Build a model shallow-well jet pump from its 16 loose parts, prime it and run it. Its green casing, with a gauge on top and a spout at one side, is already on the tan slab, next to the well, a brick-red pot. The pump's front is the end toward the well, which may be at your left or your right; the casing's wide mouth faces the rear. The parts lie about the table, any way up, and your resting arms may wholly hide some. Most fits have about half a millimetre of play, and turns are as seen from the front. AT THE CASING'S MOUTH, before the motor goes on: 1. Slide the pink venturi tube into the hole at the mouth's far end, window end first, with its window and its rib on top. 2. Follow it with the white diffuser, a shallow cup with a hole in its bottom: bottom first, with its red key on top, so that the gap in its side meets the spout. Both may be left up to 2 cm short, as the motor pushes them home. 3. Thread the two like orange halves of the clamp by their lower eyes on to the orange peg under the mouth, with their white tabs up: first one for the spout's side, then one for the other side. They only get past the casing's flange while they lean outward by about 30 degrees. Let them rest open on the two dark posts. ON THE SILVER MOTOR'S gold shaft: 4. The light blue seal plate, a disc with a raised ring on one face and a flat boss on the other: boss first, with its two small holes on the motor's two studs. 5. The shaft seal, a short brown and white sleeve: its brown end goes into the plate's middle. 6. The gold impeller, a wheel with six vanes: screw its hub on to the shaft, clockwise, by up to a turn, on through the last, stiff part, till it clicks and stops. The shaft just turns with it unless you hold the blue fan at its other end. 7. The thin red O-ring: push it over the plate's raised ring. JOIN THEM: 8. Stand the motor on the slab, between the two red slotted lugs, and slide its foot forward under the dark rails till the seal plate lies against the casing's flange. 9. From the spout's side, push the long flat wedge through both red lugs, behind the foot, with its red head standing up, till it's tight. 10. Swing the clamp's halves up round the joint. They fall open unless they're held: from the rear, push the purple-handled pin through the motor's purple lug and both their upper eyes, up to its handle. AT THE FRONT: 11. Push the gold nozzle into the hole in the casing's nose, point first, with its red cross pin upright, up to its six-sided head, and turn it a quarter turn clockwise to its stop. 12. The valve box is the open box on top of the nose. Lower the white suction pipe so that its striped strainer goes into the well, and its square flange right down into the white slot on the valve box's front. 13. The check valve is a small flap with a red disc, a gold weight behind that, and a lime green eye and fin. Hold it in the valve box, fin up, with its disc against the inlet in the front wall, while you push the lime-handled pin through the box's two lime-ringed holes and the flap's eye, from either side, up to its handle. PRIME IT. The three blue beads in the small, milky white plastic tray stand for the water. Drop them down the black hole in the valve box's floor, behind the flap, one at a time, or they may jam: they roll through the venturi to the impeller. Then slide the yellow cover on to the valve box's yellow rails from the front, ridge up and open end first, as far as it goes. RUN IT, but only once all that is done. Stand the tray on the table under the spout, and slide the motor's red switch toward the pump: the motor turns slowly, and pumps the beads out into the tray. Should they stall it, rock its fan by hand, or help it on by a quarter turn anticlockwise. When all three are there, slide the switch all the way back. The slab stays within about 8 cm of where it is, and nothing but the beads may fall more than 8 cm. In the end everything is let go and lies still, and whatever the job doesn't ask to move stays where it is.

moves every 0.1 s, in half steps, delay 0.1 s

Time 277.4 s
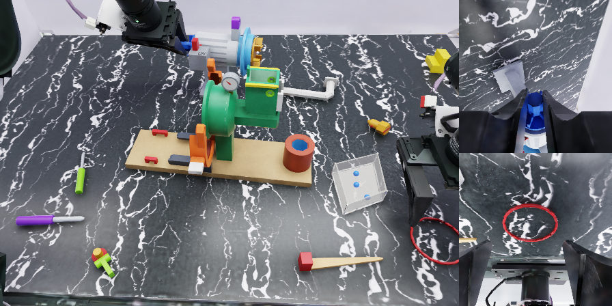C548 R577613318501600501600500495090 L472598412511587548516451586019

R501500492
R500500494
R500500496
hold
hold
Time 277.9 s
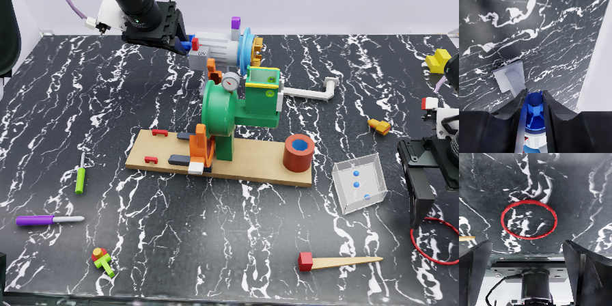C548 R577612317501600499600499494090 L472598412511587548517451586019

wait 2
R500514500
R500526500
R500534502
R502536506
R501532514504498500500
R501524516
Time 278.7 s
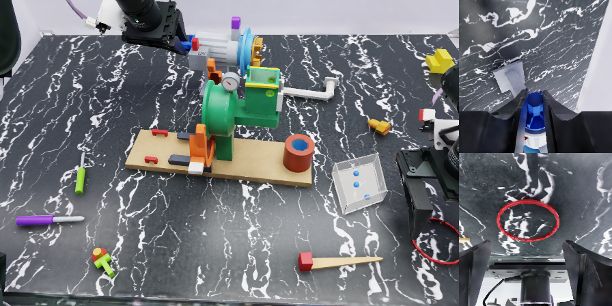C548 R577616314501600496600499494090 L472598412511587548517451586019

R501522516506498500500
R501522514
R501526512
R501526510
R501522512
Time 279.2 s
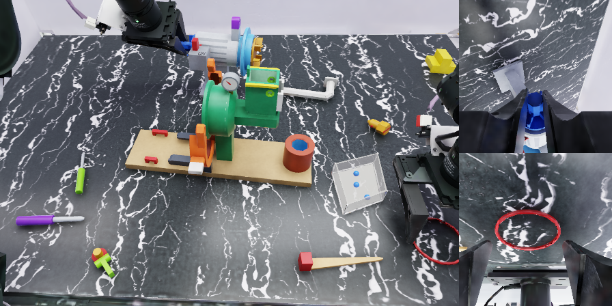C548 R577620314501600497600499494090 L472598412511587548517451586019

R501516512
R501510512
R501508510
R501508508
R502506506
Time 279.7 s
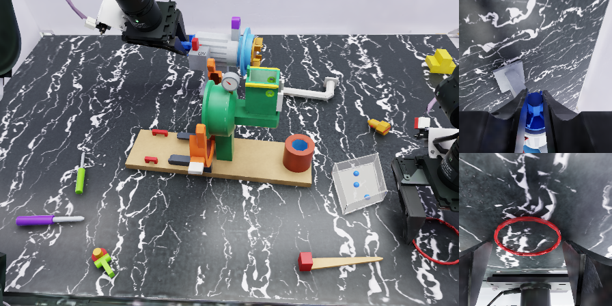C548 R577621315501600498600499494090 L472598412511587548517451586019

R500504504
hold
hold
R500502502500498500460
R500500502500498500460
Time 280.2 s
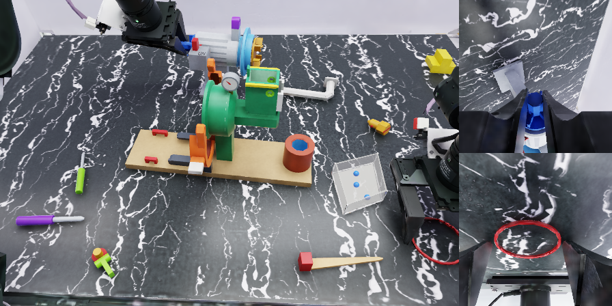C548 R578621316501600498600499495080 L472598412511587548517451586019

R498500502500498502460
R500500502500498500460
R500500502500498502460
R500500502500498500460
R500488502
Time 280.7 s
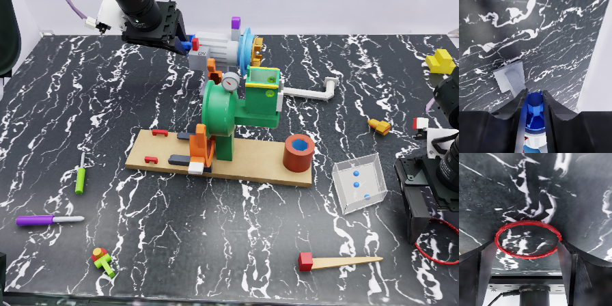C548 R578621316501600498600499495077 L472598412511587548517451586019

R500476502
R502464502
R502452504
R501454508
R499460510
R500468506
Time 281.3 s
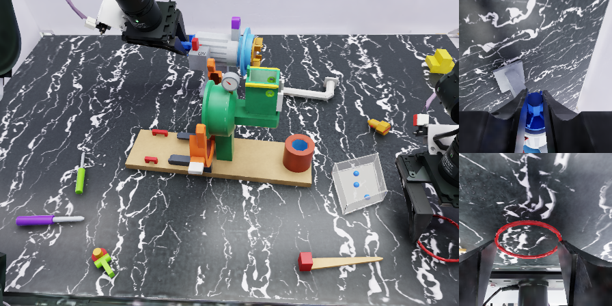C548 R578619316501600498600499497077 L472598412511587548517451586019

R500474504
R500474506
R499474510506504500490
R499478510506504500490
R500486506
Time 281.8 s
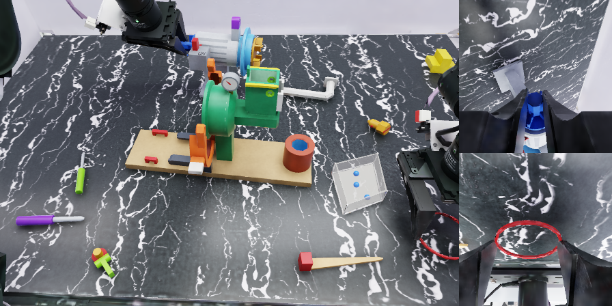C548 R578617316501600499600499497077 L472598412511587548517451586019

R500496500
hold
hold
hold
hold
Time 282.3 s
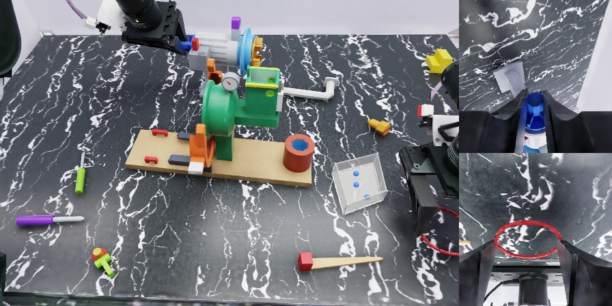C548 R578615316501600499600499497077 L472598412511587548517451586019

R495486510512490503490
R489470515524476502490
R484460529534466503490
R479458536540460503490
R473466540536456503490
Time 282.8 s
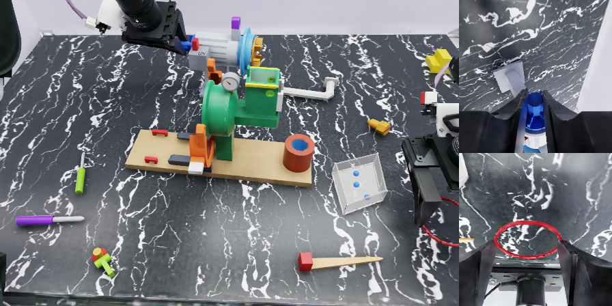C548 R577610319500599513600499505077 L472598412511587548517451586019

R470474548536454503490
R467476560540452503490
R465474567544452503490
R462474573546452502490
R460476577546452502490
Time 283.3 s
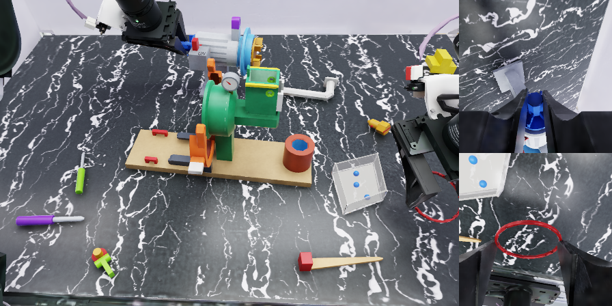C548 R572604327493594533596497528077 L472598412511587548517451586019

R458478579548452502490
R456480579548454502490
R454480579548452504490
R452480578548452502490
R452480580550452502490
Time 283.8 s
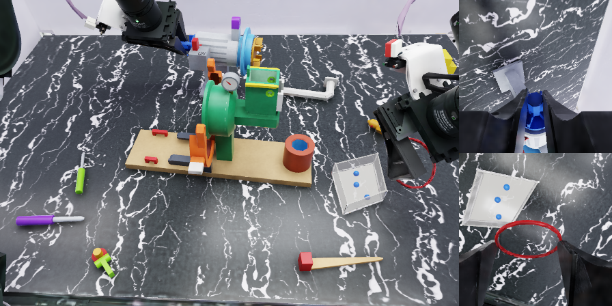C548 R566600339482584551587490548076 L472598412511587548517451586019

R450482580550452502490
R448484580550450502490
R445484582550450502490
R445484584552450502490
R445482584552452502490
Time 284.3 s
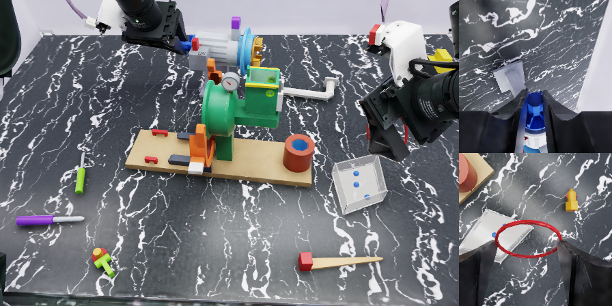C548 R559597352467569564574477563076 L472598412511587548517451586019

R445480582554452502490
R445476582556452502490
R444476580556450502490
R442476578556450502490
R442474576558450503490
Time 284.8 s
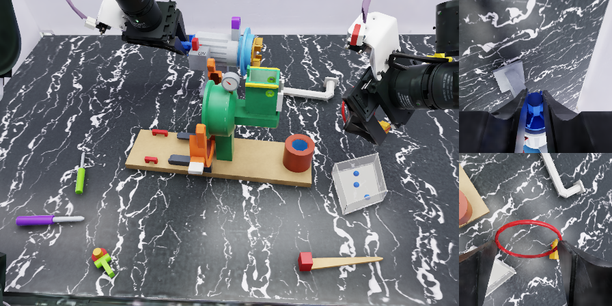C548 R551596364451555568560465572076 L472598412511587548517451586019

R444470574558452503490
R446462574562452503490
R448456576564452505490
R448448580566452505490
R446440580568452505490
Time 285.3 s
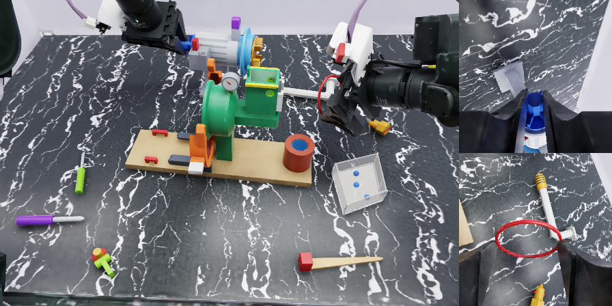C548 R541598377431537562541449576076 L472598412511587548517451586019

R444442574568452505490
R444446568568452503490
R447456562566454503490
R447462556564454503490
R446466550564454503490
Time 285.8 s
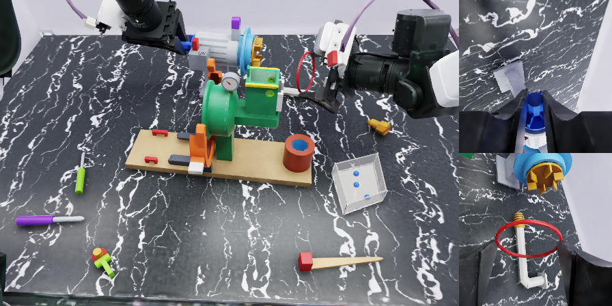C548 R532595389417520552526432568076 L472598412511587548517451586019

R445472542562454503490
R458474525550464502490
R461482515548466502490
R463486509544468503490
R463490513542468503490
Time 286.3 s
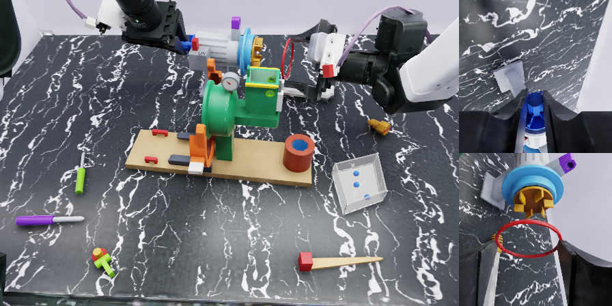C548 R524593398407506536515416553076 L472598412511587548517451586019

R465498507534476501490
R468498497526482500490
R470492494522486500490
R468494495520488502490
R468502497518490501490
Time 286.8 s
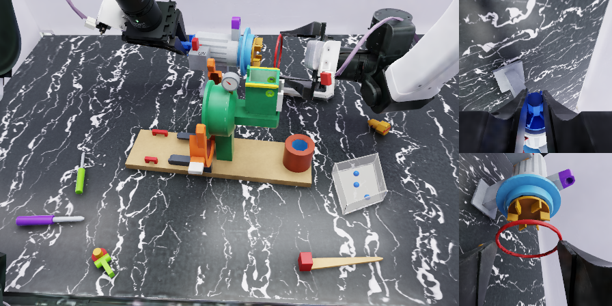C548 R520593400404501527511411545076 L472598412511587548517451586019

R470506498516492501490
R474506498514492499490
R480502496512494499490
R486500497512496501490
R490504495508496501490
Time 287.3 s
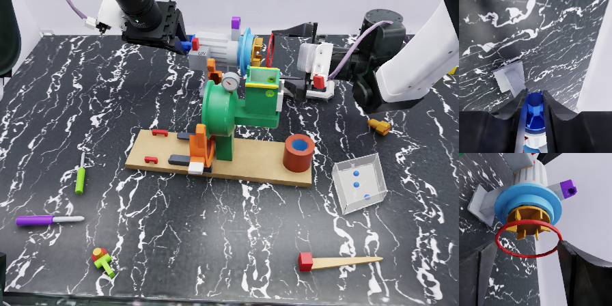C548 R517593401403500525511410542076 L472598412511587548517451586019

R490506495508496501490
R490506495508496501490
R490506495508496501490
R492504495506498500490
R494500496
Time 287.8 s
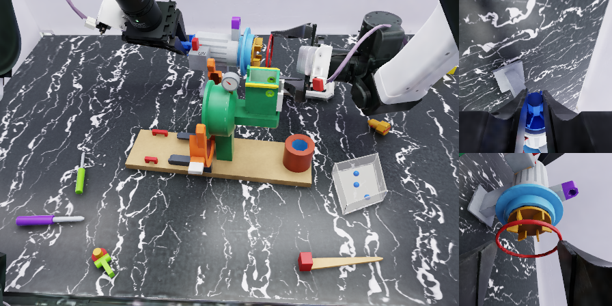C548 R517594400403500524510409541076 L472598412511587548517451586019

R496496498
hold
hold
hold
hold
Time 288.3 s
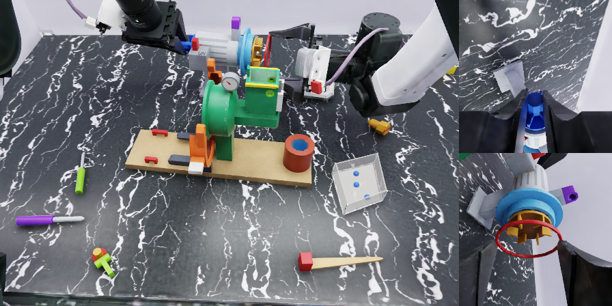C548 R516593400403499524510408538076 L472598412511587548517451586019

hold
R496502502502498498490
R492502503504496498490
R487502507506494500490
R485504509508492501490
R483506507504494500490
R484504505
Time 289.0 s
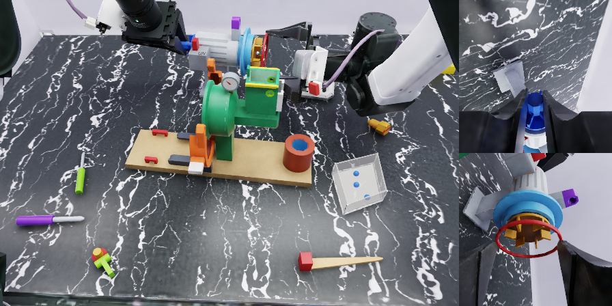C548 R514594401402498521509407536076 L472598412511587548517451586019

R484498503
R482494505
R485498507
R489502507
R491504507
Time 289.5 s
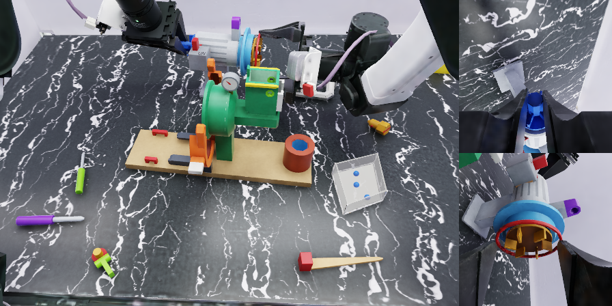C548 R511593400402498519509406534076 L472598412511587548517451586019

R493506509
R495506510
R497506510
R499508508
R499506508
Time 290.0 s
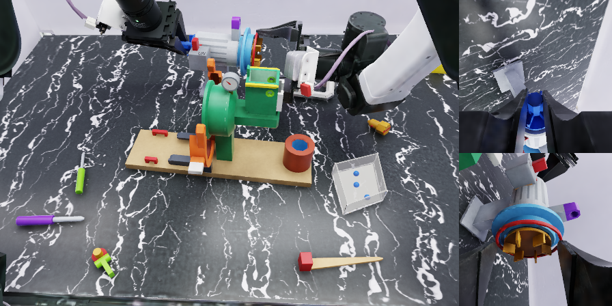C548 R510593401402497518509406533076 L472598412511587548517451586019

R499506508
R502506506
R502504504
hold
hold
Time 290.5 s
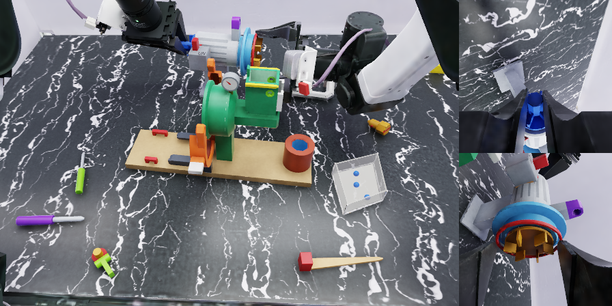C548 R510594401402498519509407535076 L472598412511587548517451586019

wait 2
R500500500
R500500502
R498500502502500500490
R498500504
R496498504
R494498504504502500490
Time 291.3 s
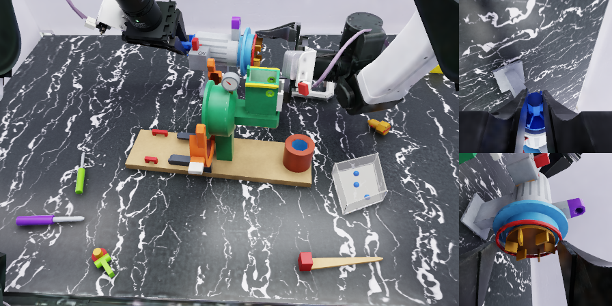C548 R510594402402498520509407535076 L472598412511587548517451586019

R494498502
R492498501
R490498501
R490498501
R488498501
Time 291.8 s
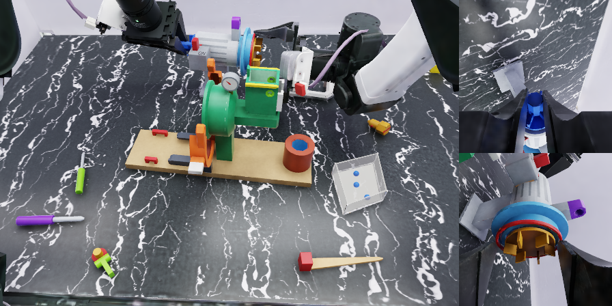C548 R509594402402498520509406534076 L472598412511587548517451586019

R488498501
R488500503
R488500503
R490500501
R494500500
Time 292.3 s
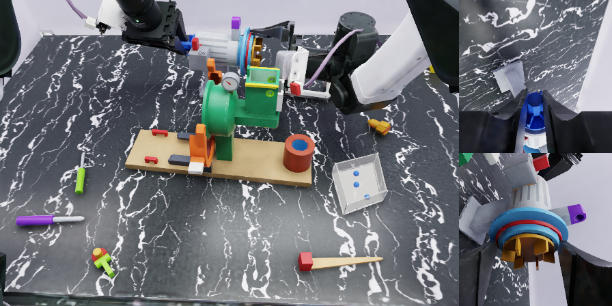C548 R507594403402498520509406533076 L472598412511587548517451586019

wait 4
R496500500
R496500500
R496500500500498500515
R496500500500498500515
R496500500500498500515
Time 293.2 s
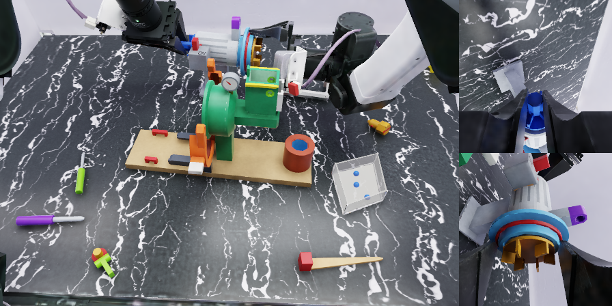C548 R506594403402498521509406533088 L472597412511587548517451585019

hold
R498502498
R496502498
R498502498
R520502496
R545502492498500500500
R563504489
R576504482
R567500487
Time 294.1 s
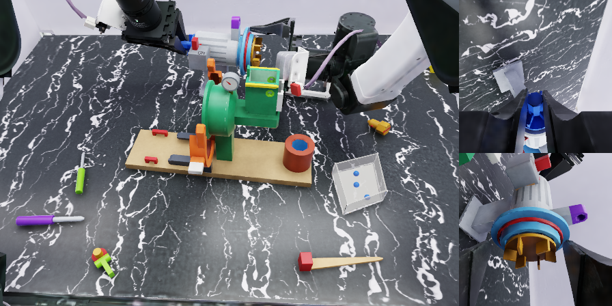C548 R510596402402499520508406534090 L472597412510587548516451585019

R549490490
R527480490 L500502498500500502515
R519482489 L500502498500500502515
R517482489 L500502498500500502514
R515484489 L496504494
